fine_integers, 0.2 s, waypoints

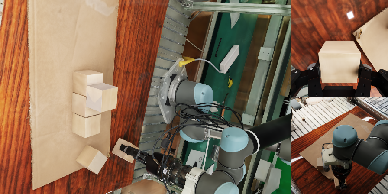R 316 225 53, 0 0 -100, 90 -44 0, 62. Camera 1077 -87 622, -81 11 -57, -58 -20 79
31614,22451,5263,-26636,-16654,25,6175

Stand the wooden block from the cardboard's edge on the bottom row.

33975,21066,10537,-26663,-16645,-46,2228
